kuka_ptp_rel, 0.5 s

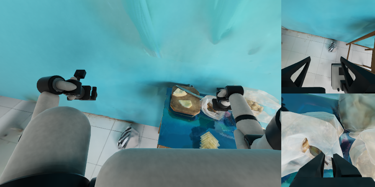R joints -9 24 12 -83 14 72 -1, 517 -444 35, 28 -25 -93, -23 -96 19, 17. L joints 10 38 28 -132 63 83 19, 480 345 198, 58 1 -82, 1 -100 0, 89. Torso joints 683. Base. Camera 63 61 644, 70 0 -72, 1 -100 0

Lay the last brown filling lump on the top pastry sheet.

R: PTP_REL {A1 0.19, A2 0.05, A3 -0.02, A4 -0.08, A5 0.09, A6 -0.06, A7 -0.12}
R: GRIP(17.9)
